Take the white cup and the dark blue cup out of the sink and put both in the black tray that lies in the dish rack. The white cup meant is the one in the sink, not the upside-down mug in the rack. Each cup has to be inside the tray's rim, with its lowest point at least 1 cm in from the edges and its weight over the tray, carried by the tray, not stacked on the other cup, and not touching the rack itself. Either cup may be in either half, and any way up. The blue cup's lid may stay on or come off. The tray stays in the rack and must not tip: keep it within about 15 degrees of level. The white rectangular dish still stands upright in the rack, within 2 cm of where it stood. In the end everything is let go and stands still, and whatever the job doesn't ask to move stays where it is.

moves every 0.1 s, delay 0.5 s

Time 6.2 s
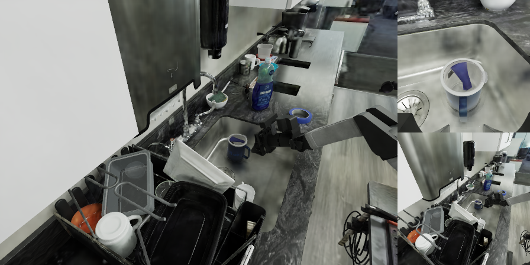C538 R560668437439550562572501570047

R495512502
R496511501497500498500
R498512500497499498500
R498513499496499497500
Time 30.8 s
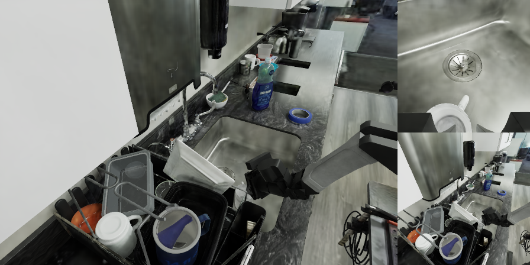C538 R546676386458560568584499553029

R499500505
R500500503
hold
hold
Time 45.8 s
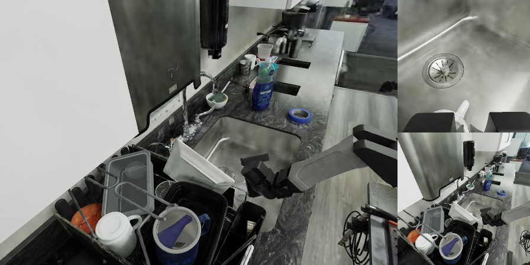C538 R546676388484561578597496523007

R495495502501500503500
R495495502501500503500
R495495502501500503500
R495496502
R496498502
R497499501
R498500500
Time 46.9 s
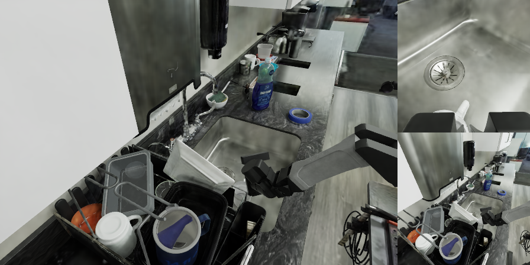C538 R545674389482560578597498523007

hold
R500491499500499500500
R500481500500497500500
R500463500501495501500
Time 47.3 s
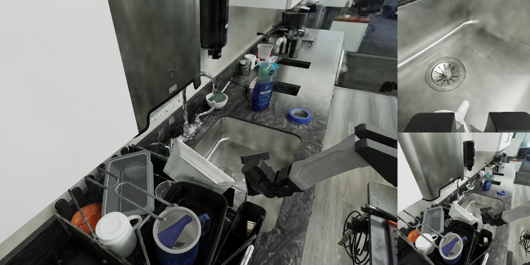C538 R545674389482559578597499523007

R501450499501492500500
R504439497501490499500
R505435496500489497500
R507437491500488495500
R508442486499487493500
R506444483499487493500
R504442481499486493500
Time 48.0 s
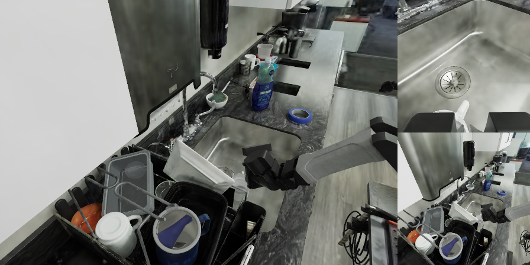C538 R542661389475556579596503528007

R502437480499486494500
R502435480500486494500
R500435478500486495500
R500438476499486494500
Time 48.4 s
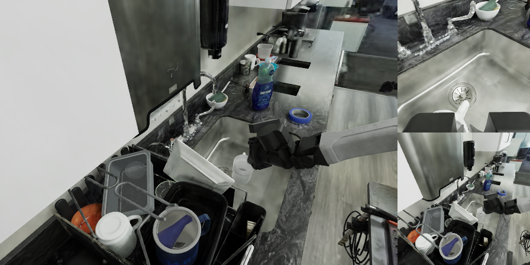C538 R542636388465553577592506538007

R500441473499485493500
R501444472499485492500
R498449464499485492500
R494454457499484492500
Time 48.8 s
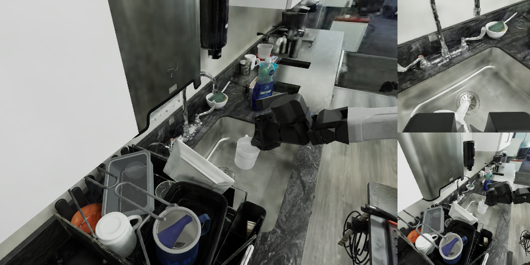C538 R541612385455550574587506548006

R488473453499485492500
R483497454498487490500
R480519457497489487500
R483532471496492485500
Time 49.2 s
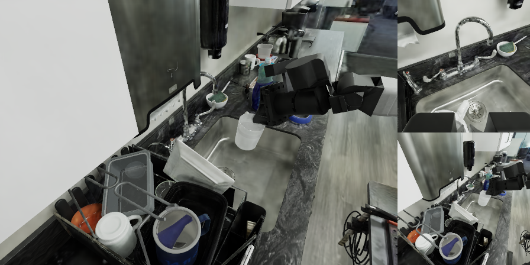C538 R539587380445546570580506559006

R481533472497493487500
R480529471499494489500
R476524464500493491500
R479520470500495493500
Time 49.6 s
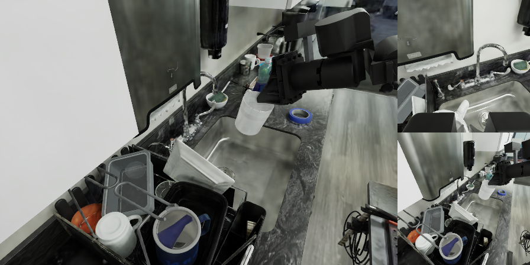C538 R535566366433540563571508570006

R477521473501496494500
R476524476501497494500
R471526473502496494500
R475526477501496493500
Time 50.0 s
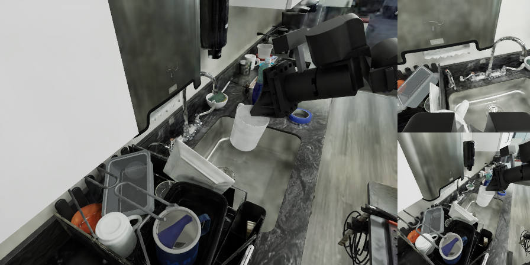C538 R530569357431545557566505575006

R472531480501496493500
R469535486502496494500
R466539488502495494500
R469537490502496494500
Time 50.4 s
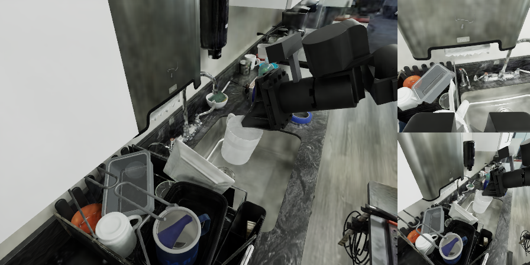C538 R522568345426543551559505581006

R468533491502495496500
R471528493502495498500
R474524494502495499500
R475523495502496499500
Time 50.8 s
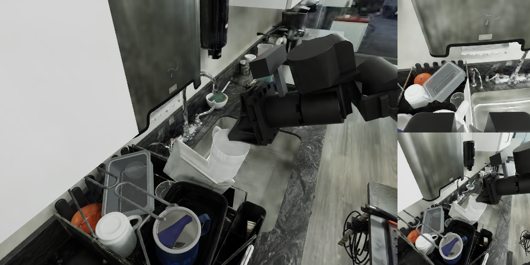C538 R514572338423544547554504584006

R476523494501496498500
R480523495501497497500
R483523494501497497500
R487525494501497495500
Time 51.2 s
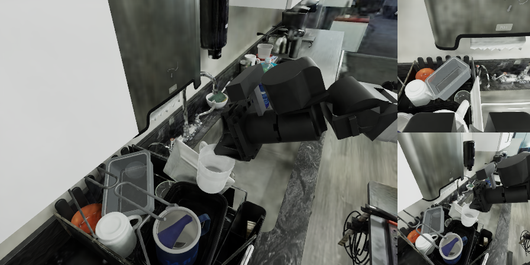C538 R507579336423545545551502586006

R486526494501497495500
R484528494501497495500
R485530494501496494500
R488529495500497494500
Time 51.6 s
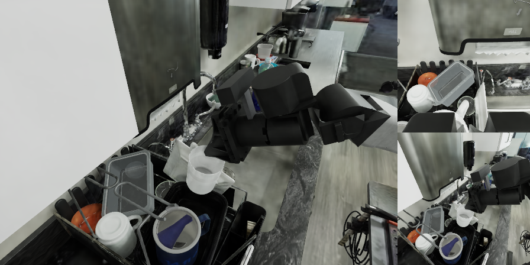C538 R503580336421542544550502587006

R492528495500497494500
R495526495500498493500
R496526496500498493500
R496520496501498495500
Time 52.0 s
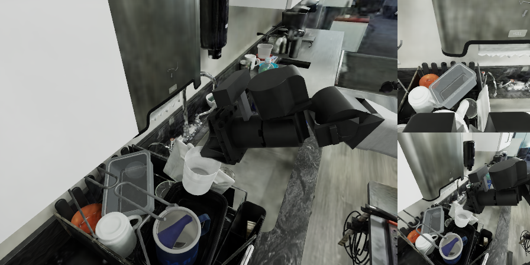C538 R500580336420541544549502587006

R496521496501499495500
R496521496500499495500
R497511497
R498506499
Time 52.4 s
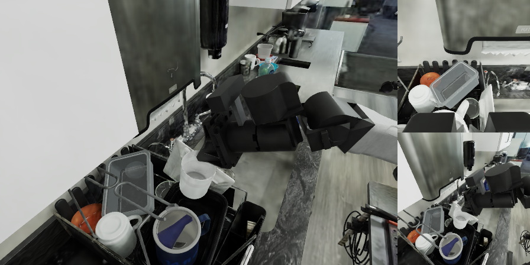C538 R499582335420542542548502588006

R500504501
R501503501
R501503501
R501502501
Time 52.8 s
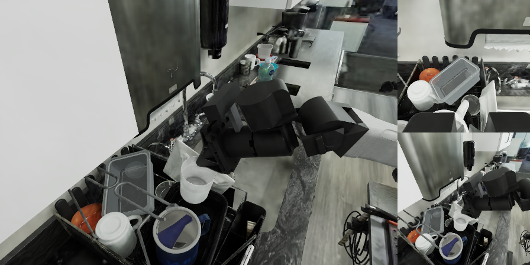C538 R498586334421544542547501588006

hold
hold
hold
hold
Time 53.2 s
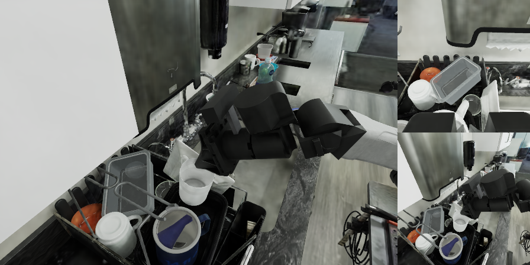C538 R498587334421545541546500589006

hold
hold
hold
R499507502499501500500
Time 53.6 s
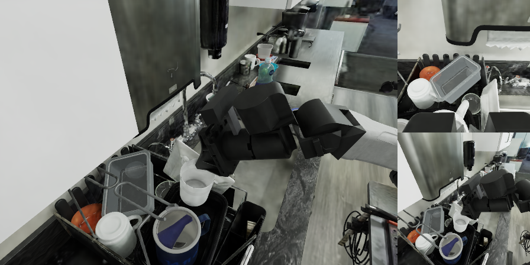C538 R498587334421546541546500589006

R497516503497502499500
R496529504495503498500
R496529503494503499500
R496522502494503501500
R497511503495503503500
R496499504496504506500
R496498504496504507500
R498497504497503506500
R499496503497503506500
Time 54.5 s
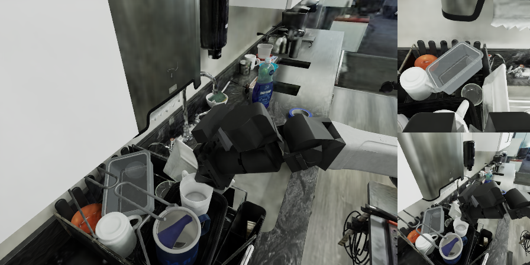C538 R497600333426554540547499588006

R502497503498502504500
R503500503498502503500
R504500503
R504502503
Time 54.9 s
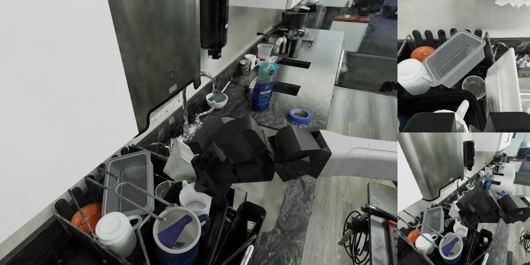C538 R497606333427556540549502587006

R505505503
R505508503
R505508503
R505508503
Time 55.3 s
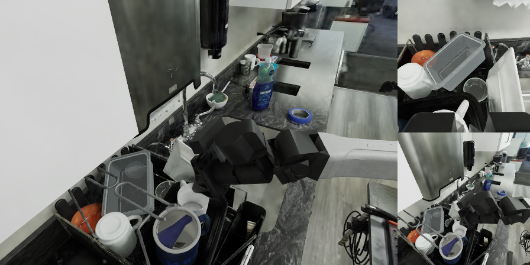C538 R495607334425553540550505586006

R505508503
R506508503499501497500
R506508503499501497500
R506507503499501497500
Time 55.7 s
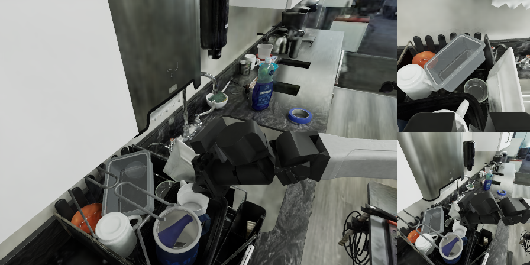C538 R495607334425552540550506586006

R506507503499501497500
R506507502499501497500
R506507502500500497500
R505507501500500497500
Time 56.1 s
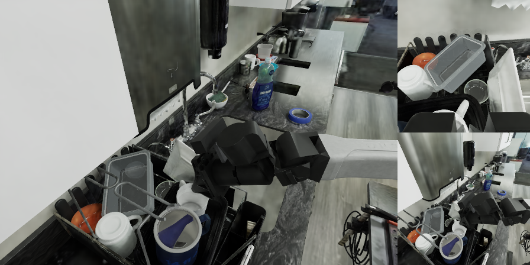C538 R495607334424551540550507586006

R505507501500500497500
R504507501500500496500
R504506501500500496500
R504506501500500497500
R504506500500500497500
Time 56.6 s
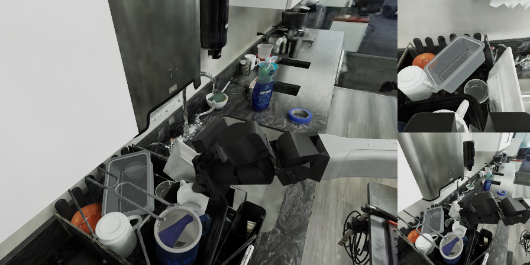C538 R495607334424551540551508586006

R503506500
R503505500
R503505500
R503505500
R503505500
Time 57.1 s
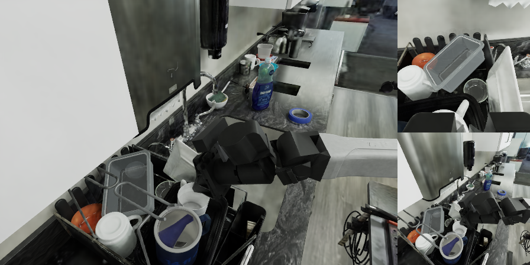C538 R496607334424552540551508586006

R502505500
R502505500
R501504500
R501504499
R501504499
R500504499
R500504499
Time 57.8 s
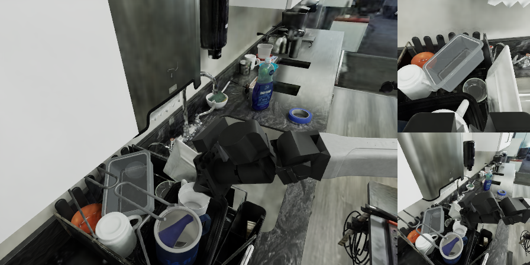C538 R496607334425552540551508586006

R500504499
R500503499
R500503499
R500503499
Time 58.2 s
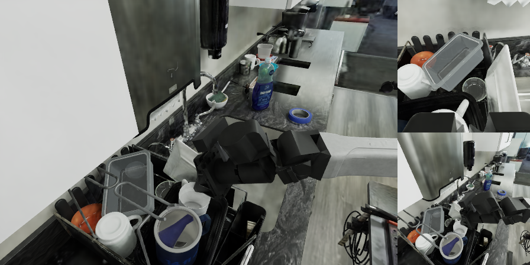C538 R496608334425553540551508586006

R500503499
R500503500
R500503500
R500503499500500499514
R500503499500500499513
R498501500500500501509
R489485501500500508500
R487482499500500510500
R487482499500500510500
R487482499500500509500
R489476498500500509500
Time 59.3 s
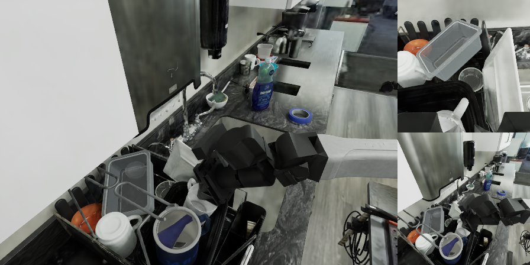C538 R500613334430559540551503586021

R491469498500500509500
R496456496500500509533
R501445494500500508533
R513438487500500508521
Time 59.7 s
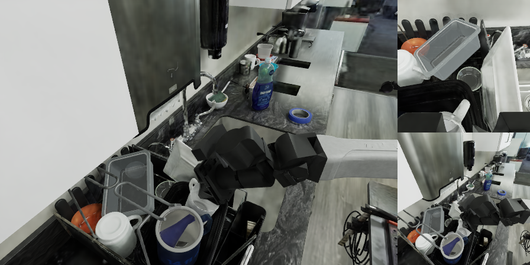C538 R500613335430559541552502586018

R524438481500501507500
R532446476500500505500
R535441475500501507500
R528439481501501510500
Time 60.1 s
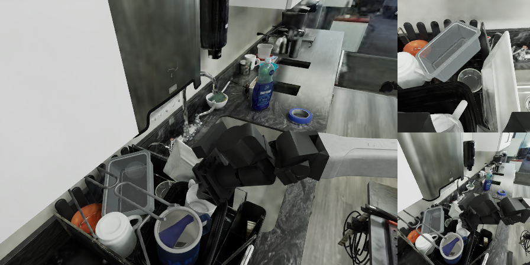C538 R500610334429558540551503586041

R521442489501503511500
R512452496501503511500
R507462499501503509500
R505468499501502508500
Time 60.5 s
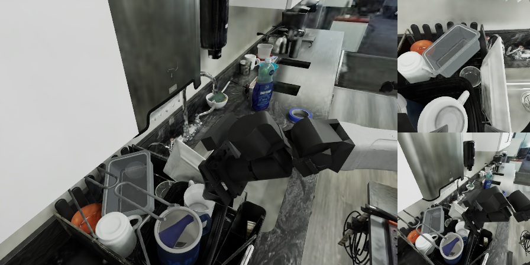C538 R506603330431561539550503586052

R504468499501502508500
R503467499502502509500
R503467499502502509500
R502468499501502509500
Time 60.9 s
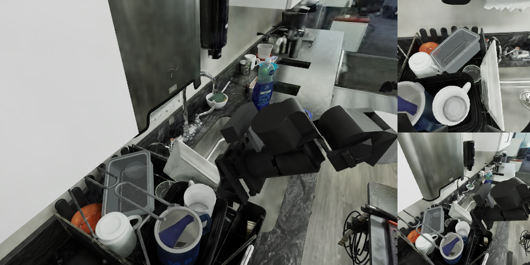C538 R511595326429559538550504586052

R500472499501501508500
R498481500500501506500
R495491501500500504500
R495497500
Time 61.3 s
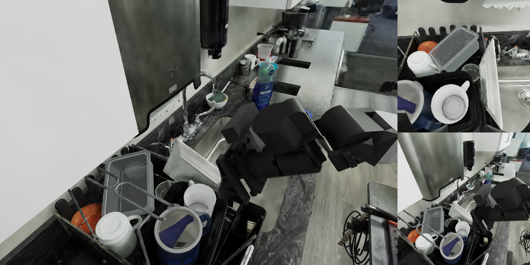C538 R512595326430559539551503586052

R496499500
R497500500
R498501500
hold
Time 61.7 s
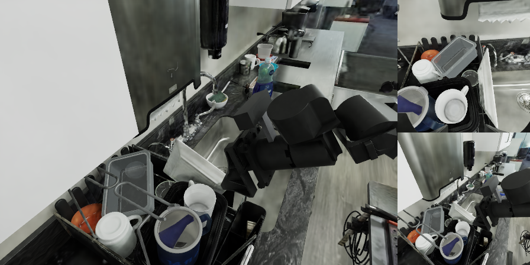C538 R514588325427555541552506585052

R499502500
R499502500
R499502500
R499502500
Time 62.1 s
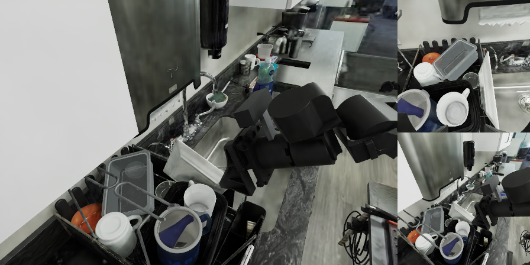C538 R513587326426553541552507585052

R499504500
R500506500
R500506500
R500506500
R500505501
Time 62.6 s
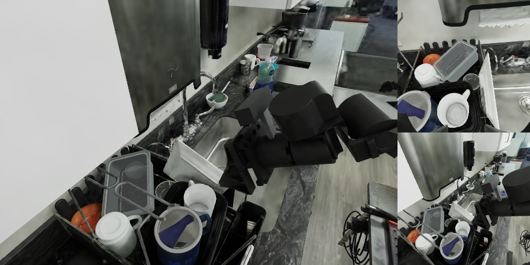C538 R513586326425553541552507585052

R500505501
R500505500
R500505500
R500505500
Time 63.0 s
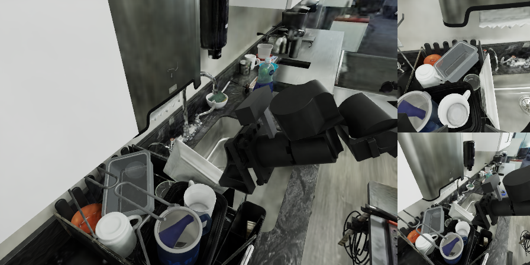C538 R512586325425552540551507586052

R500505500
R500505500
R500504500
R501503500
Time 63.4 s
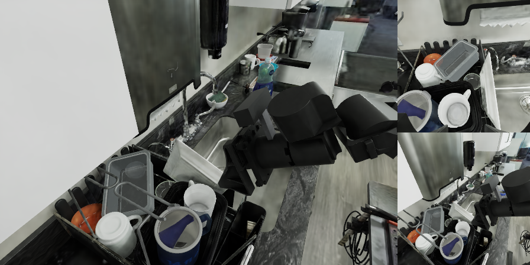C538 R512587325425553540551507586052

done
